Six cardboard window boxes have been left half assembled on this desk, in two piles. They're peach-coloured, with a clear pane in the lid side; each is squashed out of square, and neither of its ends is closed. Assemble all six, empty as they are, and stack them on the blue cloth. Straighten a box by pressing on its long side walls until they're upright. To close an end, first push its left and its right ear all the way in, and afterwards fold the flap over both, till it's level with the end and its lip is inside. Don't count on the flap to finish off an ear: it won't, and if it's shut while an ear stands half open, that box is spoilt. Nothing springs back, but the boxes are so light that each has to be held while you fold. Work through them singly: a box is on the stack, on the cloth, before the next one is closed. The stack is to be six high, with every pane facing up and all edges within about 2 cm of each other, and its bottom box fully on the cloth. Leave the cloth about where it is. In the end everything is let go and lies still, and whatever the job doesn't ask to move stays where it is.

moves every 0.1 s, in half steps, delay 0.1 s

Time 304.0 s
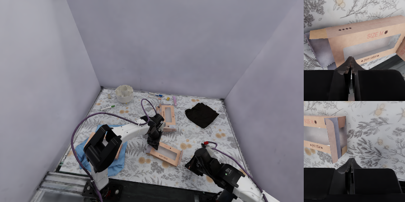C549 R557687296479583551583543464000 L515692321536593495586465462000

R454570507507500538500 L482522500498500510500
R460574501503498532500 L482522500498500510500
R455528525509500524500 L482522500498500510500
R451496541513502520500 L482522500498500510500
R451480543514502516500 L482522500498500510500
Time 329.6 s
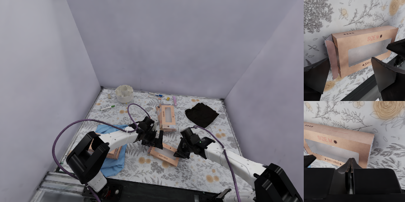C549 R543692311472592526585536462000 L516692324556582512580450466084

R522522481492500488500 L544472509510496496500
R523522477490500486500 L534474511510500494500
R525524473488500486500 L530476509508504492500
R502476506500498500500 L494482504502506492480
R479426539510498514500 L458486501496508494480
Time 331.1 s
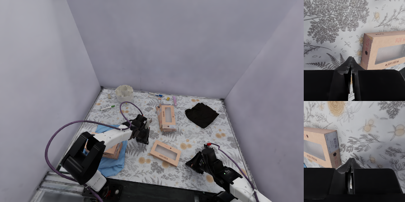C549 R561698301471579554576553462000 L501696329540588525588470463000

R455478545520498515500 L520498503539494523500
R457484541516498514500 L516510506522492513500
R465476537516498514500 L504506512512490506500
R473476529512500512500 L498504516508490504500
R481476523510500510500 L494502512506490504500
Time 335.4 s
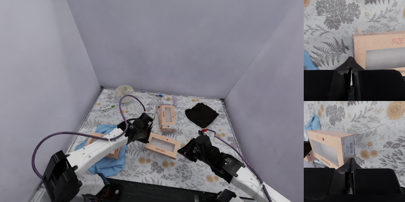C549 R543665310464571560573562471000 L497668327530586541592485464000

R369398522507494520500 L453402465491520474500
R355408522507494522500 L441414468491520474500
R337426522507492522500 L427448460487520476500
R328438521507494524500 L421476454483522476500
R326450519507494522500 L419486456485520474500
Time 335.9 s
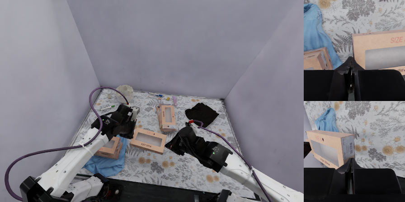C549 R521654312460572557575561475000 L474656326529586542593485468000

R326456517507494522500 L421494458485520472500
R328454519507494522500 L425490466487518472500
R330456517507494522500 L431482476491518472500
R336456516507494522500 L439480478493516470500
R340456512505494522500 L445474481495514468500
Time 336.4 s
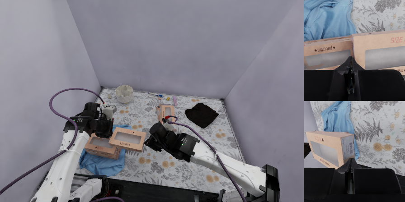C549 R492653315458573554577561479000 L443655326525587543596485476000

R348458508505494522500 L455476481495514466500
R354462504505494522500 L463480479493512466500
R366468500505494520500 L475482479493512464500
R374472497505494520500 L483484478493510464500
R384476497502494518500 L491486480495508462500
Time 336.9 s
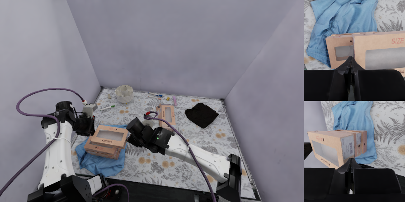C549 R473651318455572553576562481000 L424654327522587545597486480000

R392480495502496518500 L500488482495508462500
R400484495504496518500 L502492488497506464500
R406488493504496518500 L502496492499504468500
R426504490504494516500 L518516492499504470500
R446518487502492514500 L530534491501504472500
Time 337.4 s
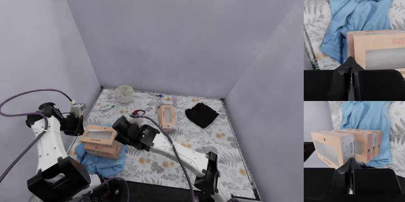C549 R459652319452570552575564483000 L411656327521587545597486482000

R468546487502496508500 L538542493497504476500
R480568489500498502500 L532544491493502478500
R480542489 L532522493493500480500
R476504491504498510500 L530510495496500482500
R478482495504498512500 L530508493496500482500
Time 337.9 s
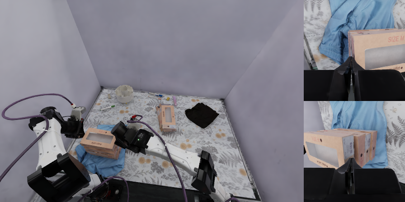C549 R459663319455573551578560482000 L411661327522587544597485481000

R480482495504498510500 L532508491496502482500
R482484494504498510500 L534508489493502480500
R482484494504500510500 L534508489493502480500
R482484494504500510500 L532506491496502482500
R484484494504500510500 L532504491496502482500
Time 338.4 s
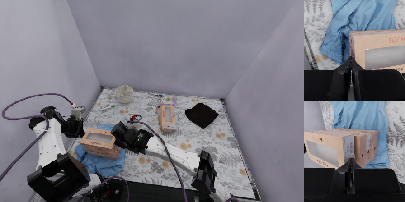C549 R459664318455573551578560482000 L411662327522587544597485481000

R484480496504500510500 L532504491496502482500
R484476500504500512500 L530500491496502484500
R484470504504500512500 L528500491498500486500
R484470506504500512500 L528498491498500486500
R484468506504500512500 L526498489498500486500
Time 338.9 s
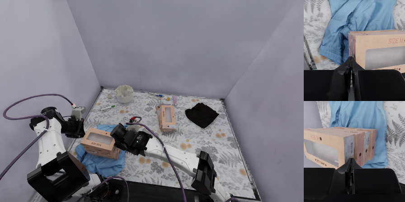C549 R459665317455574550579559483000 L411662328524587544597483481000

R484468504504500512500 L526496489496500488500
R484468504504500512500 L526496489496500488500
R484468506504500512500 L526496489496500488500
R484468504504500512500 L526498489496500488500
R484468504504500512500 L526498489496500488500
R484468504504500512500 L526498489496500488500
R482454500504500516500 L532490481500502484500
R482440494507500520500 L539482475503502480500
R480442495507500520500 L535486479504502482500
R478448497507500520500 L532490481504502486500
R476464501504500518500 L528498483502502490500
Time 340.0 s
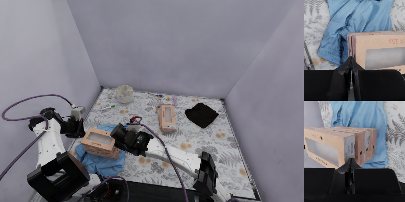C549 R459663317455573552578560483000 L412662328526585546596481480000

R476476501502500518500 L526504483500500490500
R478482501502498516500 L520506485502502494500
R480484501502498514500 L514506488502502498500
R500496500502500508500 L490506494500500504500
R520510497500500500500 L466506499496496508500
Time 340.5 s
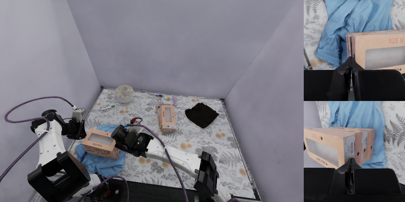C549 R460666316455573552578560483000 L412665327527584546596480479000

R518506498 L466502499496496508500
R518502500 L466502499496496508500
R516504500 L468494501498498512500
R518506500496500492500 L470492499498498514500
R518506500496500492500 L468494499498498514500
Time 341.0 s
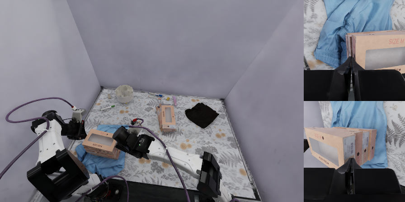C549 R460666316453571552577562484000 L412666327530584545595477480000

R518506500496500492500 L468494499500498514500
R518506500496500492500 L470494499500498514500
R518506500496500492500 L472494501500498514500
R518506500498500492500 L474496503500498514500
R518506500498502492500 L474496505502500514500
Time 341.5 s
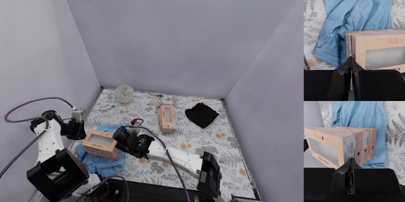C549 R460666316453571552576562484000 L412666327529585543595477481000

R518506500498502492500 L476498507502500514500
R516508500498502492500 L478498509504500512500
R512508502500500494500 L480498511504500510500
R508506502 L484498510506500508500
R504504502 L488498510506500506500
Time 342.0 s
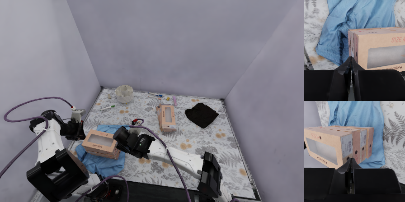C549 R461666315454573551578560483000 L410666326526587542596481481000

R502502502 L494498506
R502504502 L498498504
R502504502
R502504502
R502504502
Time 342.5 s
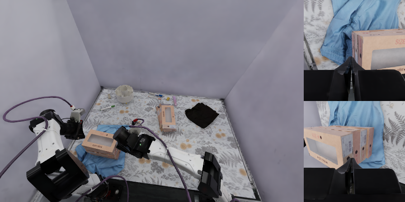C549 R461666315454573551578560483000 L409666327524586544597483480000

R502504502
R502504502
R502504502
R502504502
R502504502
R502504502
R520482497498500496500 L502478496498500494500
R538458493496500492500 L502458494498502490500
R538422491498494492500 L492426500500500490500
R530390493502490496500 L486410506500498490500
R516386500508478500540 L506426512496494490514
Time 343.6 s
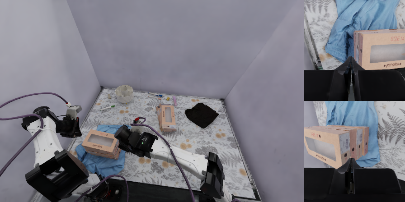C549 R465658315456574551580558484000 L405655328522585547597486481000

R516410500510468498540 L526444513492490490506
R532462511512458490540 L557480518490488490505
R543498525516454486516 L571500528488486492500
R559510536522446483513 L583508542492482496500
R565506544526438483506 L589510550496478498500
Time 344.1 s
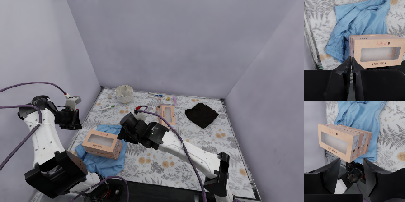C549 R474649320451572549584554504053 L413647333522586547597484484002

R572496556534428485500 L604512563498476500500
R576490566540422487500 L612514577502474500500
R590504576546414485500 L627528593500474498500
R596512581548408483500 L635542602500472498500
R604534587548404481500 L647536614504474498500
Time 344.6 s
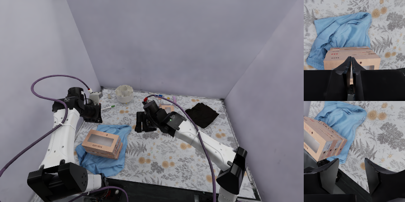C549 R498651339444571543580534549054 L443649347521585548598484486002

R610552591545402477500 L657534626508474498500
R613546593545402479500 L663538628508474498500
R611532597548402481500 L668532630510474498500
R605544593542408481500 L663528628514476498500
R596560591538412481500 L659534622514476498500
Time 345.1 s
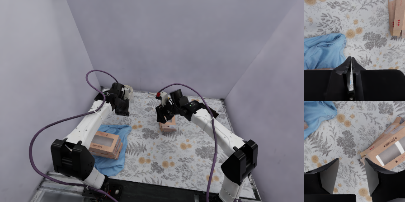C549 R523654359438569537555505583054 L475656363521586547598483488002

R586576578530420481500 L645544608512478498500
R578582566524426483500 L635550600510480498500
R563580554520436487500 L618552589508482498500
R555576547516442492500 L608552579508484500500
R543570541512452496500 L592550566506486500500
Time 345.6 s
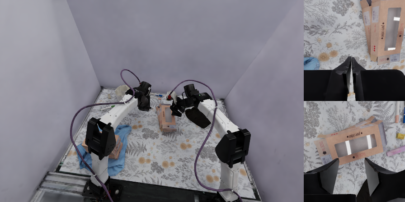C549 R544665376438573529523481596054 L501666378519585549598482493002

R533564539508458500500 L581548554506488502500
R523568527502470502500 L557554542502492504500
R512572516498480502500 L535560533500494506500
R498562500494486504500 L517548522500494506500
R486548494492490506500 L508534516500494504500
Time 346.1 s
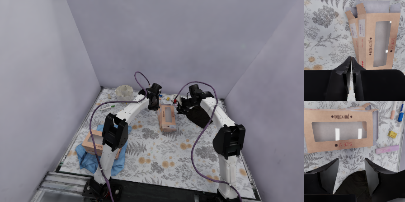C549 R552672383439574527508472596054 L511676384518586548598482494002

R482542494490492508500 L506516516504494502500
R482536494490494508500 L506510516506494502500
R482536494488494508500 L508510514506494502500
R482536494488496508500 L508510514506494502500
R484534494488496508500 L506510514504496502500
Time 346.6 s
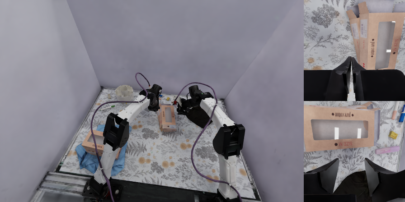C549 R552676383438575524506474596054 L511676385517585549598483495002

R486520494492496508500 L506510508
R490502496496498506500 L506508504
R492490498
R496488500 L502494502
R498490500 L500494502
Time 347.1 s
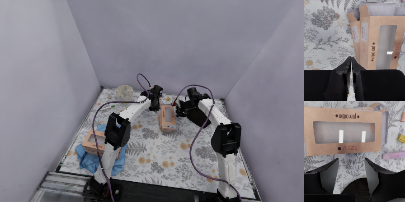C549 R550678382435573521505477597054 L512678386516585550599484496002

R502492500 L500496500
R502496498 L498498498
R502496498
R502496498
hold
R502496500
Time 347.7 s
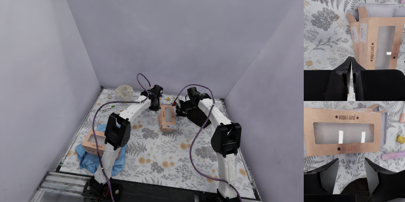C549 R550678382435573521505477597054 L512678386516585550599484496002

R502496500
R502496502
R502496502
R502496502
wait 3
R518520500502500492500 L506534494498500502500
R534540501504500482500 L512568488496500502500
R528556497502500484500 L510582488494500504500
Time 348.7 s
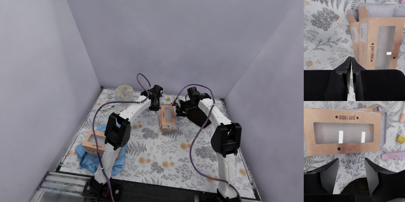C549 R551680382437575521505477597054 L512682385515586549599485496002

R520566495502500486500 L510578490
R502556498502498492500 L514558500
R488544500504498494500 L514556502
R486524506506496498500 L522538507502498500500
R488520506506494502500 L532518515506498498500
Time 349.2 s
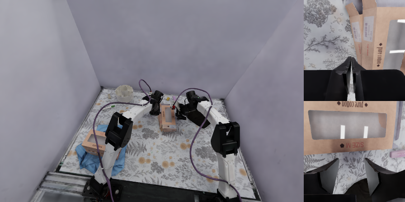C549 R552687381440577520505478597054 L514690384516586548599484495002

R490518502504494502500 L526512515
R494518500 L520504517506498498500
R494520498 L510500516
R494520496 L506500516
R494520494 L506502514
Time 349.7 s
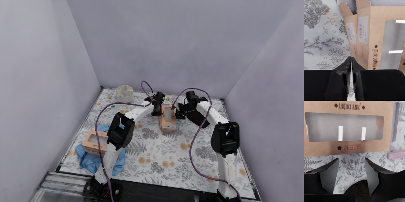C549 R552687382440577521504476597054 L517690384517586549599484495002

R496518494 L504504514
R496514496 L504504512
R494506498 L502506506
R494504500 L502504502
R496504498
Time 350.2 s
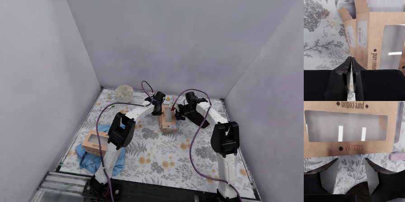C549 R552688382439576521503476597054 L517691386516585550599484496002

R498506498
R498506496
R500506498
R500506498
R500504498
R500504498
R500504498
R500504498
R502504498
hold
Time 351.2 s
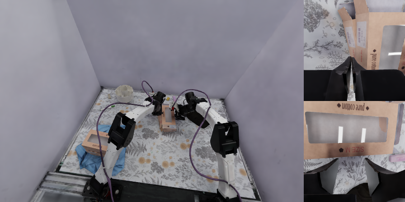C549 R551689382439576520502476597054 L517691386516585550599484496002

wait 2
R494496504502502500500 L504502496498502500500
R488490508 L510502492
R472482511506500504500 L522500491496504494500
R460474513508498508500 L532498489496506490500
R450466517510496512500 L536496489498508486500
R438458518510494516500 L538494489498508482500
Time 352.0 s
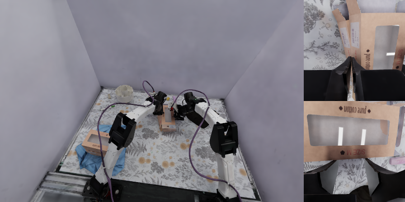C549 R549689381438576520502476597054 L520690386517584551598483495001

R424454516512490518500 L548490487497512478505
R412450512513488522500 L560486486497514474505
R418456510513488522500 L562488482497514474505
R424460508511488520500 L563488480497514474505
R430462508511488520500 L565486480497514474505
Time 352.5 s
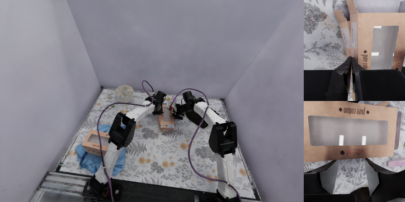C549 R546687382437575521502475597054 L519690387517584551598482496001

R434464508511488520500 L565486480497516474505
R438466508511490520500 L565488480497516474505
R438466508510490518500 L565486480497516474505
R440466508508490518500 L563488480497514474505
R440466508508490518500 L563488480497514474505
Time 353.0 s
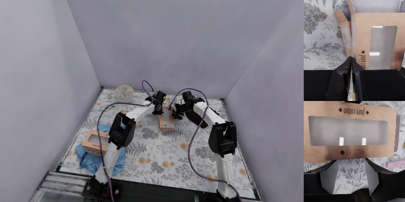C549 R546687382437575521502475597054 L519690387517584551598482496001

R440466508510490518500 L563488480497514474505
R440466508510490518500 L563488480497514474505
R440466508510490518500 L563488480497514476505
R440466508510490518500 L563488480497514476505
R440466508510490518500 L563488480497514476505
R440466508510490518500 L563488480497514476505
R440466508510490518500 L563488480497514474505
R500500500500500500500 L500500500500500500505
L500500500500500500505
L502500498500500500505
R496498500 L504500498500500498505
R504492500500500506500 L484506484494502506505
R510488500500500512500 L463512469488504512505
R514486500500500512500 L461512475490504510505
R518486498502498510500 L461510481492502506505
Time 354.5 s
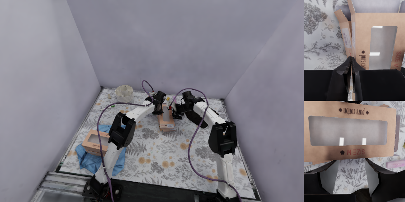C549 R545687382435573520502475597054 L518691386517585551598483496001

R518496498500500504500 L474500491496502504505
R516506498498502498500 L492486498502502500505
R516504500 L494482500502502500505
R516504500 L490484500
R516504500 L488484502
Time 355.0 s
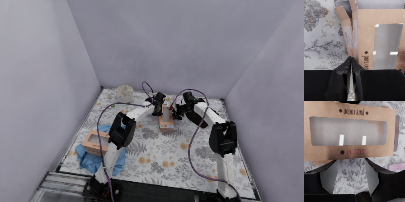C549 R545687382433572519502476597054 L518692385516585549599484496002

R516504500 L488484502
R516504500 L488484502
R516504500 L488484502
R514504500 L490484500
R514504500 L492484500
R514504500 L494486498
R512504500 L494486498
R510504498 L494488498
R508504498 L494494498
R506502498 L494502498
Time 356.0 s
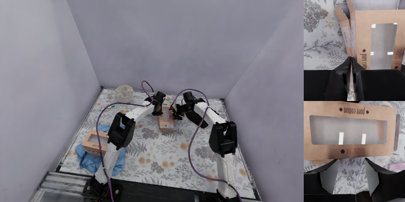C549 R546688381434572518502477597054 L518689386518584551598483494002

R506500500 L492510498
R506500502 L492514496
R504498502 L494514498
R504498502 L494512496
L498510498
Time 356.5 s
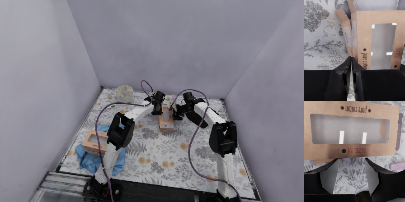C549 R546688381434573518502477597054 L517689386517584551598483495002

L498510498
R502496502 L498508498
R502496502 L498508498
L498508498
L500508498
L500506500
L500506500
L500506500
L500506500
L500506500
L500506500
L500506500
L500504500
L500504500
L500504500
L500504500
L498504502
L496504502
L496504502
hold
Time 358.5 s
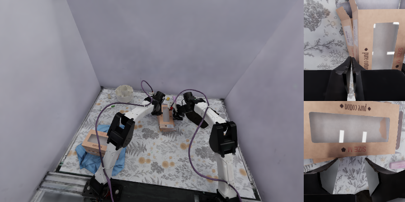C549 R547688381435573519502477597054 L516690385517585550599484495002

hold
hold
hold
hold
R502498500
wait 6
R488492506502498504500 L512502502502496498500
R474482511506494506500 L520504503
R460478509506490510500 L538498501502498492500
R446474507506488514500 L552490499502502486500
R444476503504488516500 L558476500506504482500
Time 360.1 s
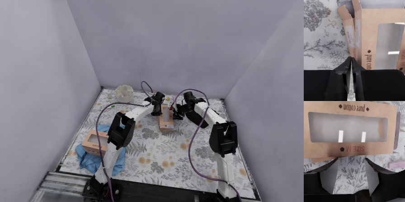C549 R546686382433572520501475597054 L517693385516586548599484496002

R444484498502488516500 L564462502507504480500
R446488495500488516500 L560458498505504480500
R440486492500486518500 L564456492503506480500
R442472494498490516500 L566438492503510478500
R444456496498494516500 L568420492505514478500
R450448495502506514500 L570402488505524474500
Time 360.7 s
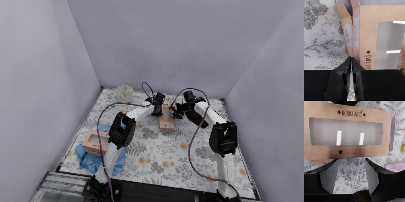C549 R545684383433571520501474597054 L517691385516586548599484495002

R454448493506516512500 L574392484507536470500
R455450475506526512500 L575410464505546470500
R453444467510532512500 L573422450505550472500
R449442459514538512500 L566424432507554474500
R447442457516542514500 L560424420507558476500
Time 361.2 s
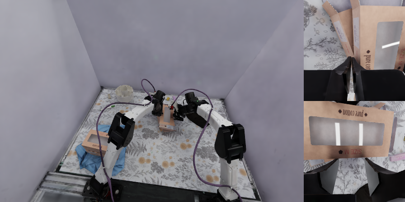C549 R546681374437573528516477596054 L520689381527587541596480479002

R451442453518552516500 L560426410509564476500
R457444453520562517500 L561430404509568476500
R461448447521574519500 L561436392507576478500
R465448445521582521500 L559442384505580478500
R464450441521590523500 L551446371499584480500
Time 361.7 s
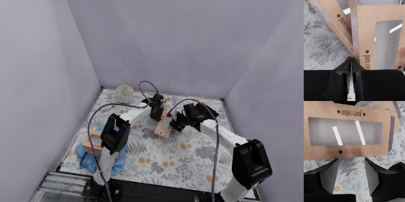C549 R544679351452573549549476584054 L521687366541587527582478447002

R466450439521598525500 L544452355492586482500
R470460429519602526500 L542452347490588482500
R476470421515606524500 L540456339486590482500
R468462427517606528500 L538458337484588482500
R464454435519606530500 L536458335482586482500
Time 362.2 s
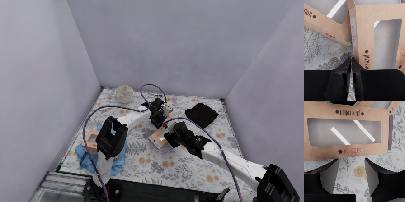C549 R538678326477572565581477554054 L523686349550587506550477417002

R466468443521602523500 L536460337480582483500
R471478449523598519500 L532462339478578485500
R473488465524588513500 L528476347476572487500
R475502475524582509500 L520492353474566489500
R486514494526572505500 L519502371474560491500
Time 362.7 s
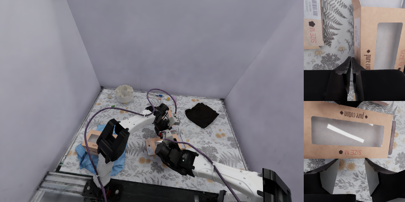C549 R531680308502574567596480520054 L529687335550585486513477404002

R490518510528566501500 L517508388472554493500
R499522530530560499500 L519510405472548493500
R501524540530554495500 L518518417470542497500
R503520548534544493500 L516516426470534499500
R503514552536538489500 L514512430470528501500
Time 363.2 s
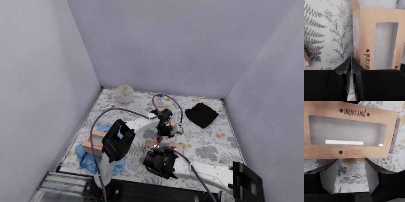C549 R529689305520575563598479494054 L533694331548585476490478403002

R507516548536526489500 L502510430476520505500
R513518542536518489500 L490508430482514506500
R515508540536512489500 L486508426478510507500
R517504542536508489500 L484514422474506509500
R515502540532508491500 L490510436480506509500
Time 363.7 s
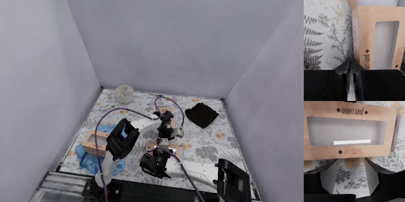C549 R529693304524573564597478489054 L533699331547585475484480403002

R515506534526510491500 L491512444482506508500
R520508509516508488500 L497498478492504506496
R524510485504508486500 L506488512502504502500
R517488478504506486500 L507476526500504502500
R509468474504504490500 L507464536496502502500
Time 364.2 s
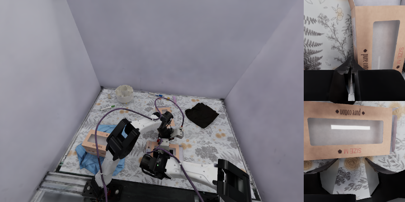C549 R530693304526572564596477486054 L534699332546585475483480403000

R499454476504502492500 L515436546500500498500
R492442484504500498500 L519414551504498496500
R494450494 L513428532
R500464498 L504452508
R500480498506502498500 L492484484494502506500
